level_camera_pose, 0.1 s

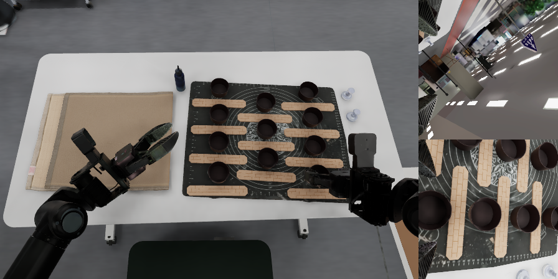R 344 788 229, -3 87 49, 100 1 4, 84. L -61 639 291, 80 -19 57, 27 -73 -62, 79. Camera 854, 2 93 38, 100 -2 0
R586697307497587549600501504084 L485660323580481557527427438079

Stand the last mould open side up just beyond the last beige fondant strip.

R586685308498587550600500504084 L485660323580481557527427438080
